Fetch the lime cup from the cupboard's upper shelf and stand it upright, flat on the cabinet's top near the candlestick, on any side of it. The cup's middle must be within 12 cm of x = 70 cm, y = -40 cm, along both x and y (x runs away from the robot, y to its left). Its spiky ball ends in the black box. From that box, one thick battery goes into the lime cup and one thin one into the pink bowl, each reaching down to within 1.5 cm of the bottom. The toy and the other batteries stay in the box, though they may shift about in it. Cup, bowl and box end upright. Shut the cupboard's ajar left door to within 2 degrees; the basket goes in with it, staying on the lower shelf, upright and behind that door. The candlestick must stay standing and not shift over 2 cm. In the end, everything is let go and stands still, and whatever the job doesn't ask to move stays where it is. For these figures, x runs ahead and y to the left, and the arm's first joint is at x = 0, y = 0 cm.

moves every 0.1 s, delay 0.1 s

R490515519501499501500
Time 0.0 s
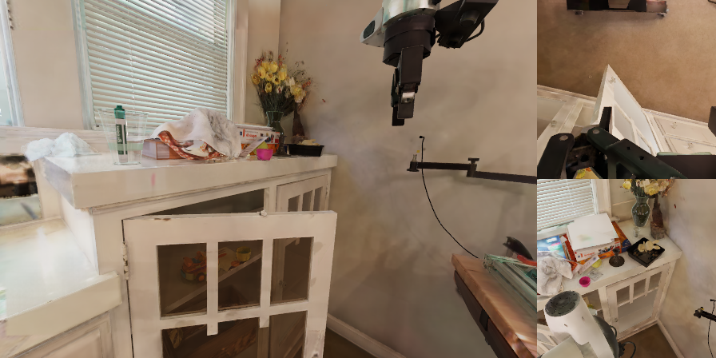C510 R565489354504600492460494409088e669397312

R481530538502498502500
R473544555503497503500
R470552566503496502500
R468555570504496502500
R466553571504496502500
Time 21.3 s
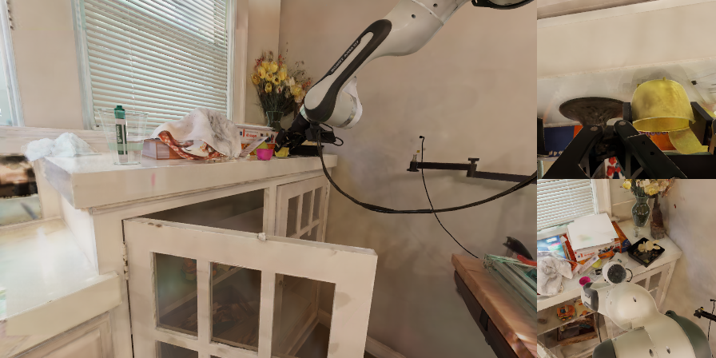C510 R516509466452571552425498434056e610413360

R497505510504499501490
R498505510503500500490
R498504510503500500490
R498503510503500500519
R498503510503500500519
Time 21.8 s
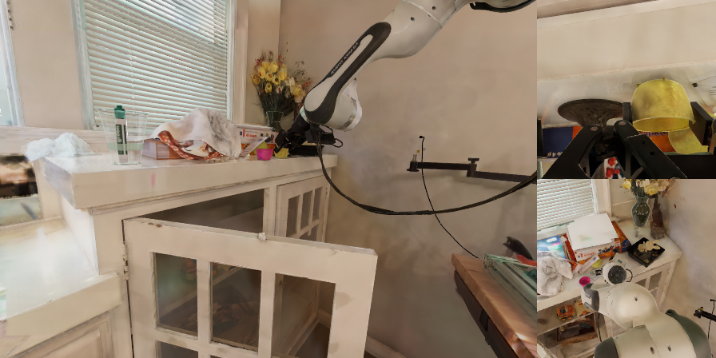C510 R515510467451570552425498433056e610413361

R498503509503500500519
R499502509503500500512
R498501509
R499500508
R499500506
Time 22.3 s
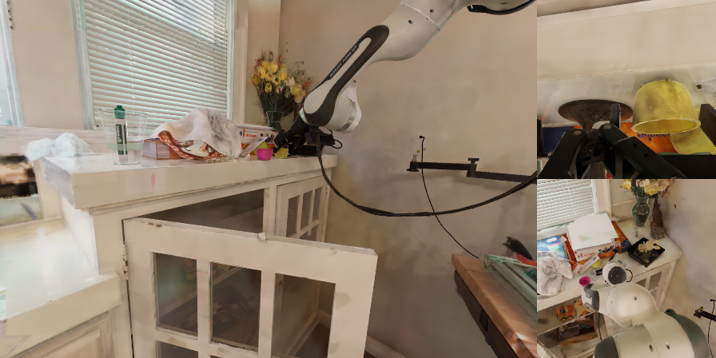C510 R515510468451569553425499433074e609414362

R499499503
hold
hold
hold
hold
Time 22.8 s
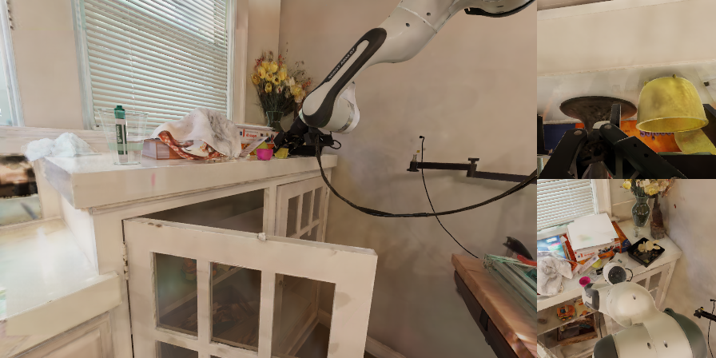C510 R515510469451568554426500433074e608415363

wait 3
R504488496
R506475493
R509464490499502499500
R511458486497505499500
R513469481494509497500
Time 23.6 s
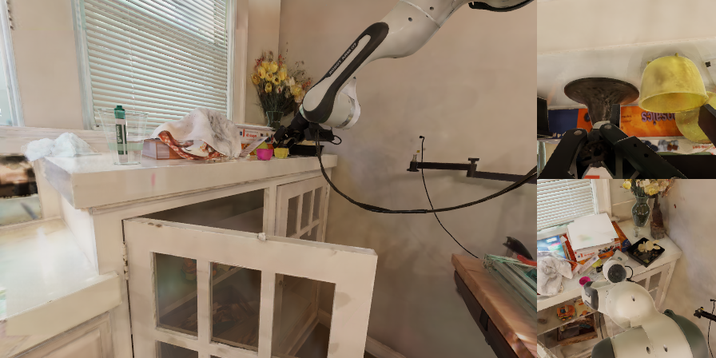C510 R515504470452567557425502434074e608413360

R513474479493513497500
R512482480494513498500
R513486481493516497500
R516486484493518497500
R526485498492527495462
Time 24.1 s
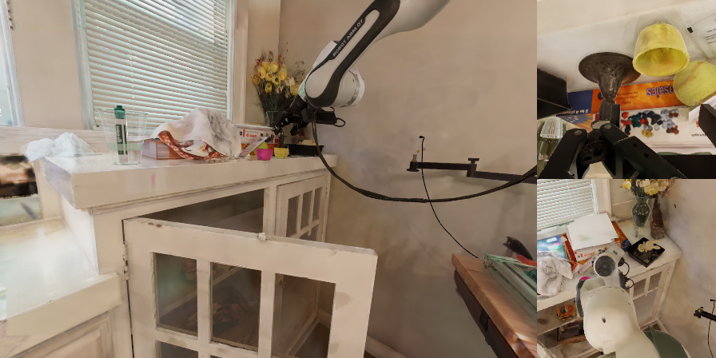C510 R517492466462570561416502445074e604408345

R533485511491534493462
R540493533492536492465
R543498551495536491475
R546505563496534491484
R547511568496534491493
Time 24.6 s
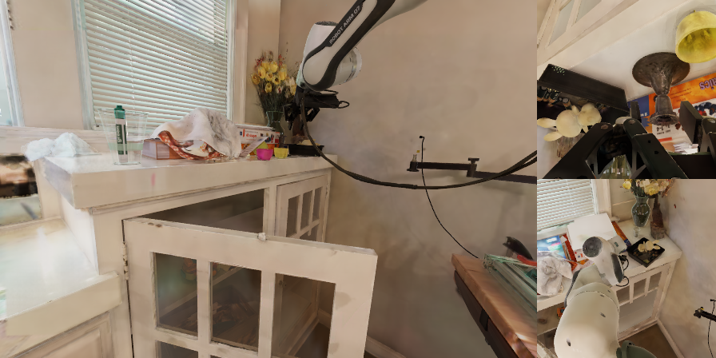C510 R531486473491578562402505480039e598411338

R545514569495533492500
R542516567494532493500
R538518566494531494500
R534518563494530494500
R522518547495522496500
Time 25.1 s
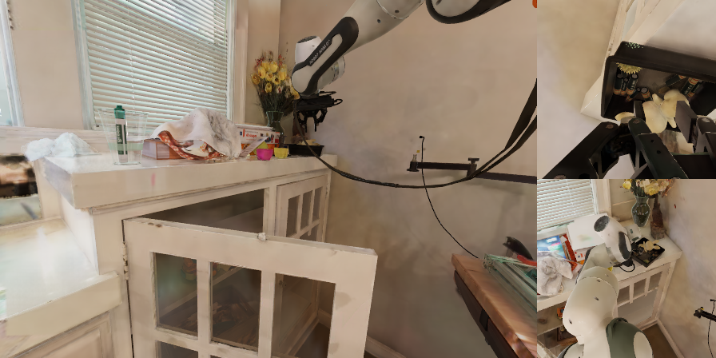C510 R551487497524580556403515519036e588426352

R507517529496513498500
R496515512496507501500
R492512501496504502500
R492509496496503503500
R496508495496503503500
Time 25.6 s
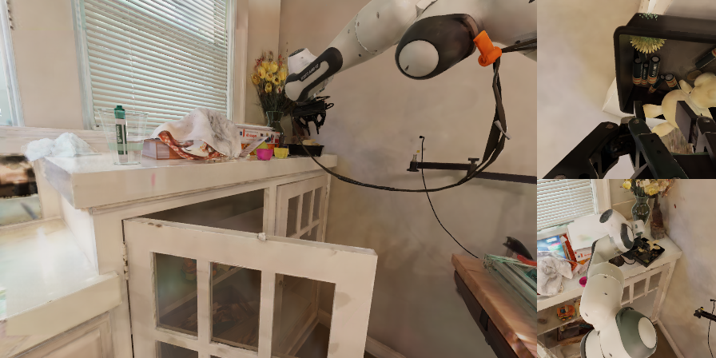C510 R555489508535578552407520532036e587440367

R499509496495503504500
R501508498496502503500
R501506500498501502500
R501504500
R499502499
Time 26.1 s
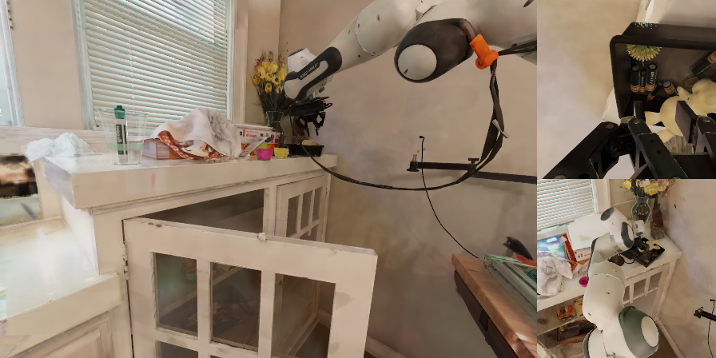C510 R555491507534581548408519534036e588441369

R498501498
R499500498
hold
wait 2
R502514506499500499490
R505530513498501497490
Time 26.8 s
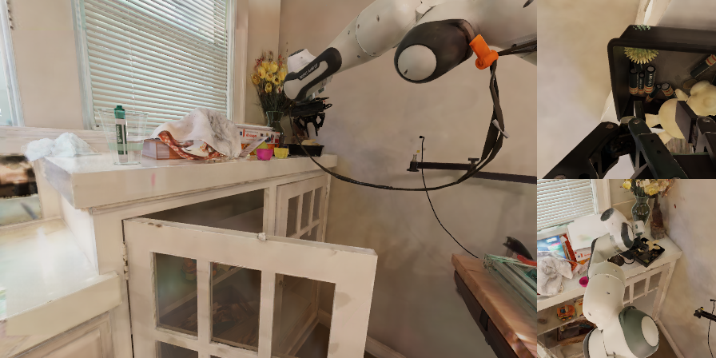C510 R554492507534581548408519533034e588442369

R509538519498501498492
R511540524
R513537525
R512532525
R508524522
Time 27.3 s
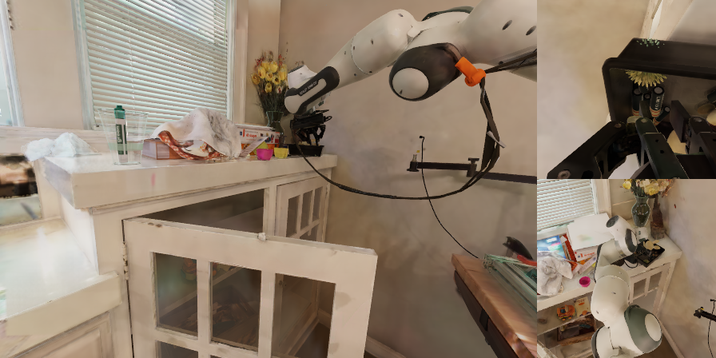C510 R559505511537582544409523534025e589449375

R504518520503499501500
R501513517503498501500
R500511515503498501500
R498509512
R498508510
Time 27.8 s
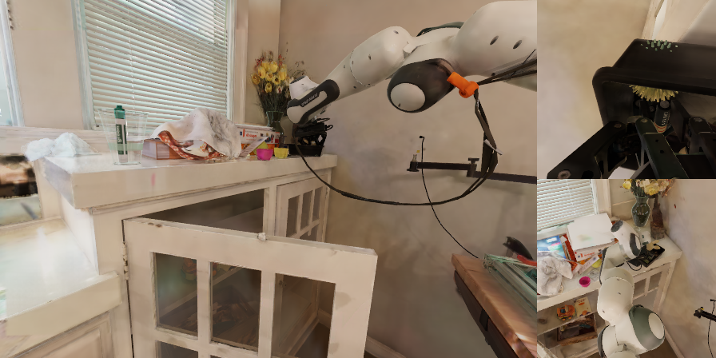C510 R562512516537581545409523534025e591454378

R498506509
R498505508
R498505508
R498505508
R498505508
R498505508
R498505506
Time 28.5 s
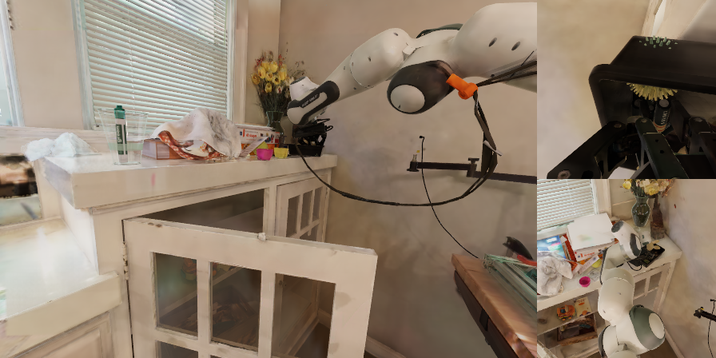C510 R561512517537581546409523534026e591455379

R499505504
R499505502
R499505500
R499505499
R499505499
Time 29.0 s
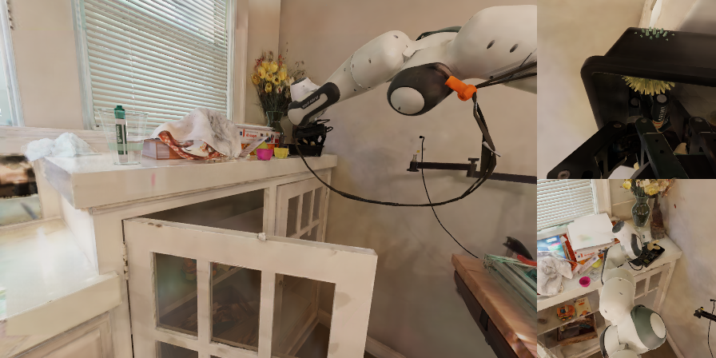C510 R561512518536581547408521533026e591455380

R499505499
R499505498
R499505498
R500505498
R500505498
R500505498
R500506498
R500507498
R500508498
R500508498
R500507498
R500506498
R500506498
R500506498
R500506498
R500506498
R500506498
R500506498
R500506498
R500506498
R500506498
R500506498
R500506498
R500506498
R500506498
R500505498499501500475
R500505498499501500475
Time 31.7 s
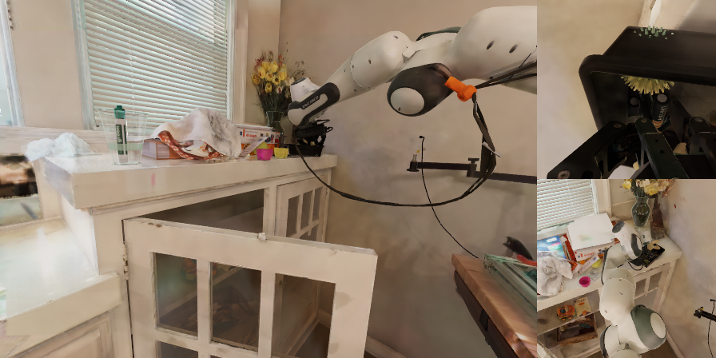C510 R561512519536580548408521533024e592456380

R500505497499500500477
R501506496498501499487
R501505496498501500488
R501505496498501500488
R502505496
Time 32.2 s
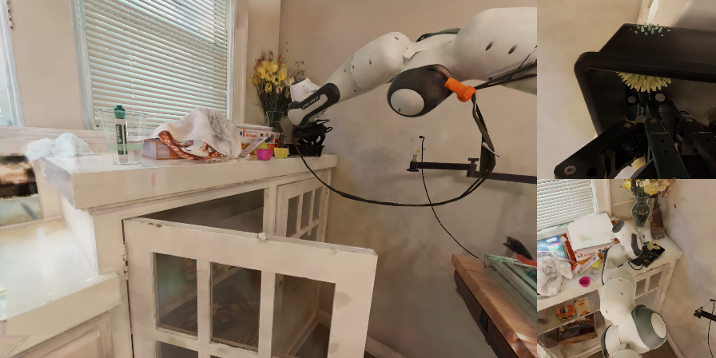C510 R561512519535580548408520533013e592456380

R502505495
R502505495
R502505495
R502505495
R502505495
R502505495
R502505495
R502505495
R499498494
R496492493
R491480487
R487469481
R484457475
R484447470
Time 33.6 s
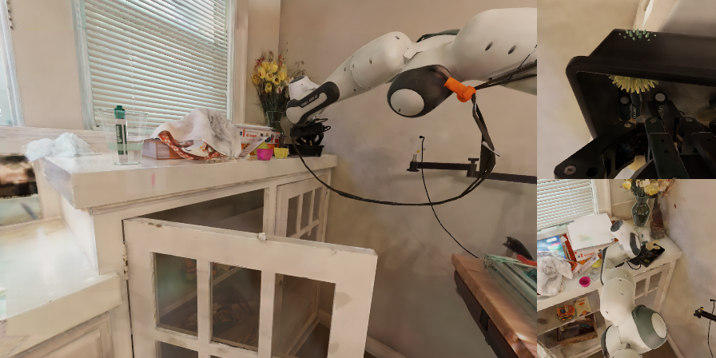C510 R557510518534581548408519533012e592456380

R483441459495503501490
R483438450492505504490
R479443440488507508490
R474450433484508513490
R466464430481509518490
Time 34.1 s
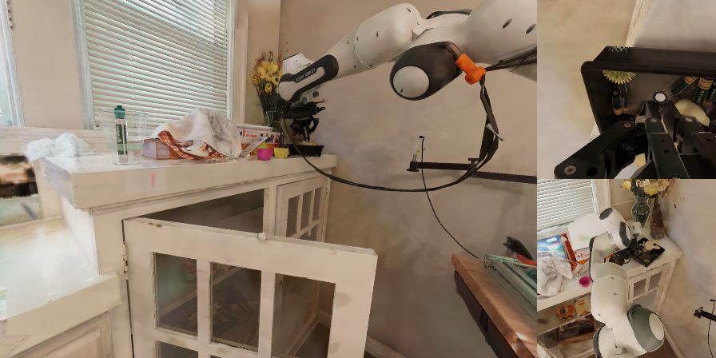C510 R547496504530586541408516535012e590448375

R461474430479509522490
R457485432478510523490
R456492434476510523490
R459499441477509520490
R463503448479508518490
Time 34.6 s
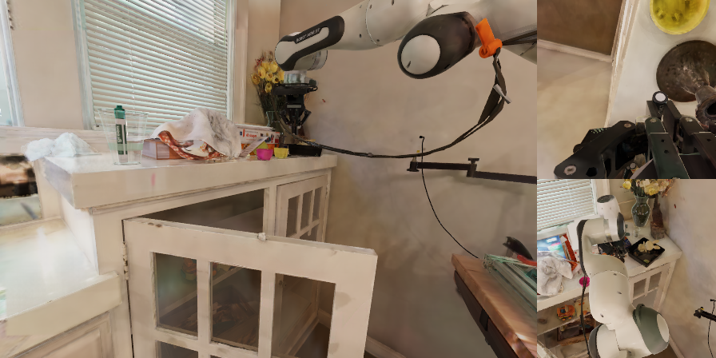C510 R528492480506599514410499543012e592441373

R467508456482507514490
R469512460483506512490
R482507470488504507490
R493501480492503503490
R502495487495502500490
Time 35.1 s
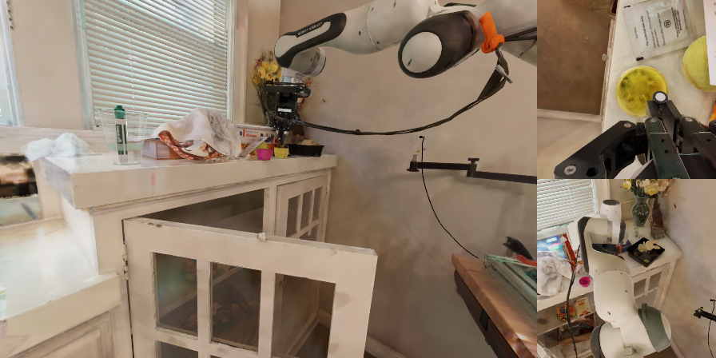C510 R515499468488599495414492551012e593442375

R504492489497501499490
R505491490
R505491490
R504491490
R503491492
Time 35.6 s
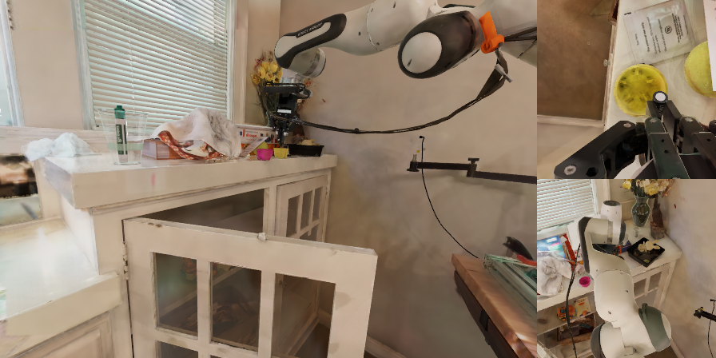C510 R515499467488599493415493552013e593442375

R503494495
R503497497
R503501499
R502502500
R501502501
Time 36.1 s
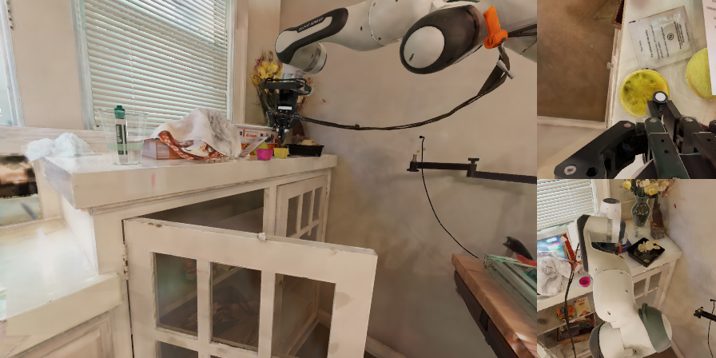C510 R515497465488599492415494552013e593441374

R501501501
hold
hold
R499500502
R499500502
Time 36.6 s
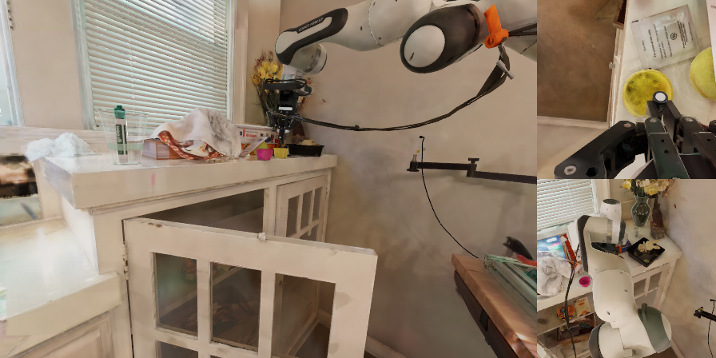C510 R516497464489599492415495552013e593440373

R499500502
R499500502
R496504494
R494507486
R495514486
R498518489
R502518495
R505517499
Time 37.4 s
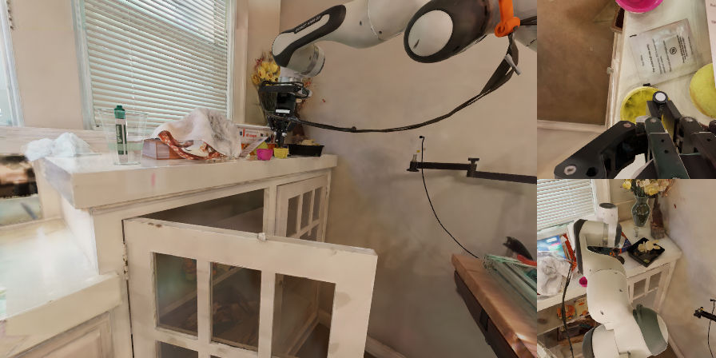C510 R513501461488599492415494552013e591437369

R506511502
R504506502
R503501501
hold
R501498501501499500514
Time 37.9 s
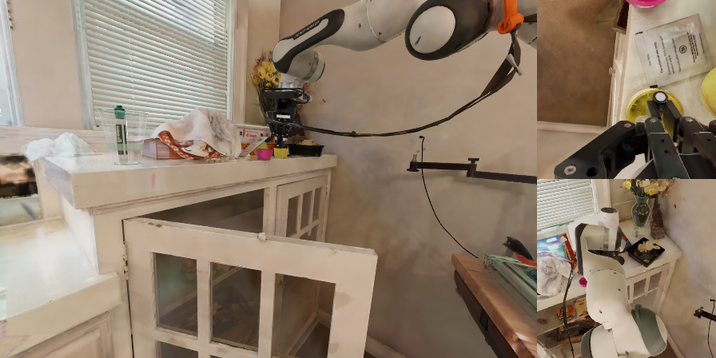C510 R514505461488599491415495553013e591436368

R501498501501499500509
R501499501501499500509
hold
hold
hold
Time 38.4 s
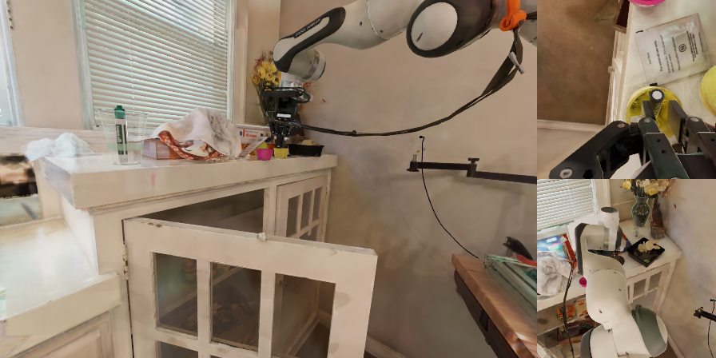C510 R514504461488599492415494552021e591435368

R500486500
R500472500
R505458511505499498500
R512450520509498496500
R523458538514497494519
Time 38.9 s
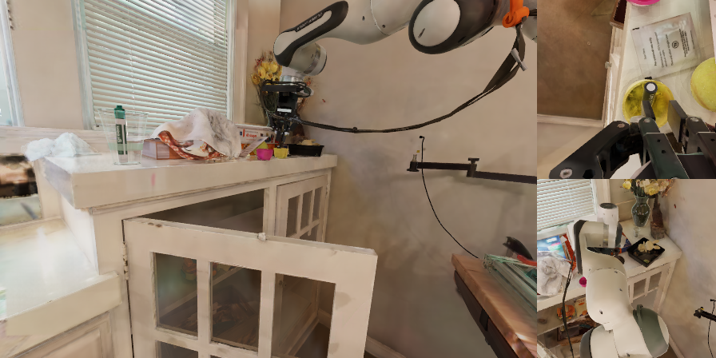C510 R515497463488599496414492550021e592434368

R531470551518496492519
R536487561520495491517
R535499567521495491507
R535507568521495491500
R535511569521495491500
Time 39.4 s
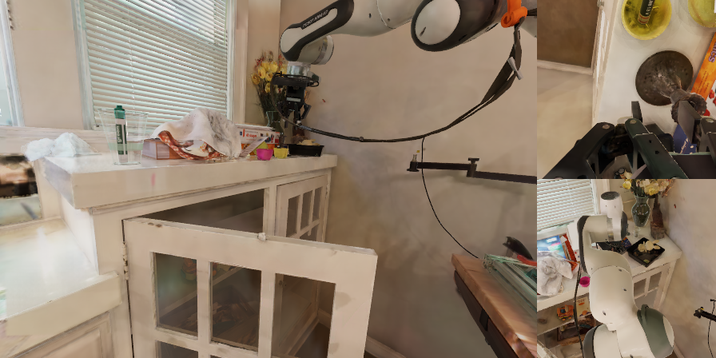C510 R527486482496598520411488543041e594432368

R535511569521495491500
R535510569521495491500
R535509569521495491500
R535508569522495491500
R523506549516497493500
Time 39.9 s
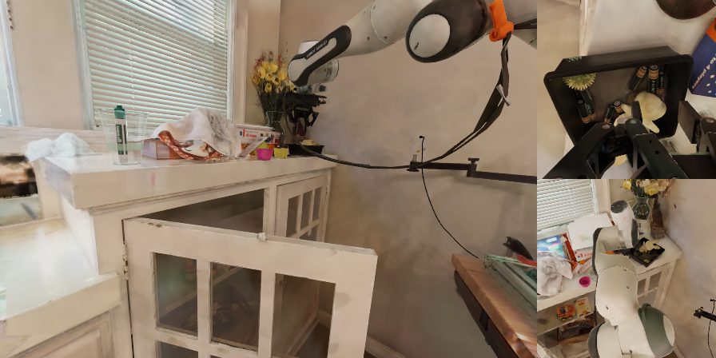C510 R540489508503589546407486534041e594435371

R512505529509498495500
R501502514504499497500
R497499507
R497498506
R497498506
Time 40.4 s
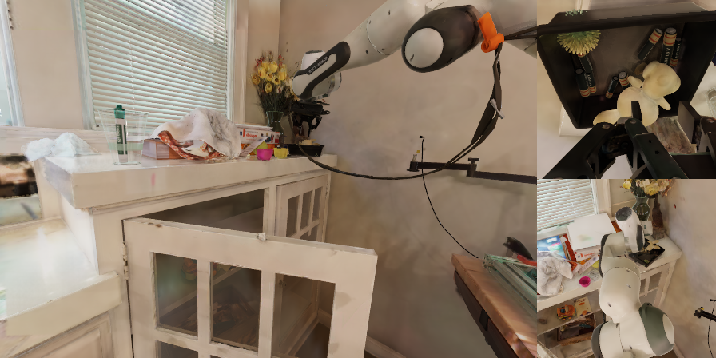C510 R546491516505584554406486531041e594438373

R497499506
R498501505
R499502503
R500502502
hold
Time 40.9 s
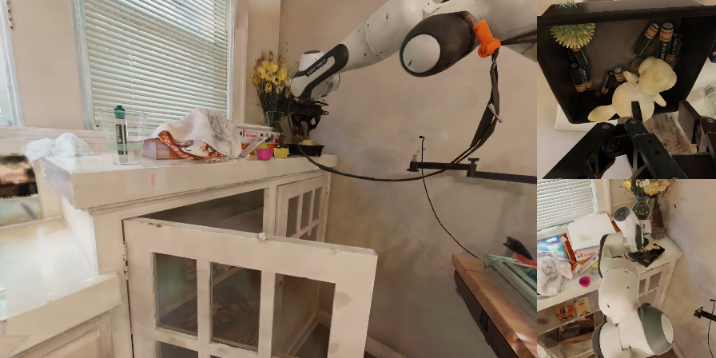C510 R544490518506582556405487529041e594439374

hold
R501500499
R501500497
R499501497
R499501497
